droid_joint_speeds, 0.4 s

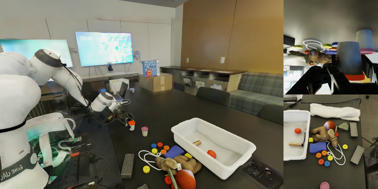R joints 92 72 -47 -99 -4 125 123, 489 280 85, 38 -75 -54, 89 46 -2, 42. Camera 277 -432 553, 38 88 -30, 91 -41 -5

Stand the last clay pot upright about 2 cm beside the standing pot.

[-0.06, 0.14, 0.03, 0.12, 0.06, 0.02, 0.01, 0.98]
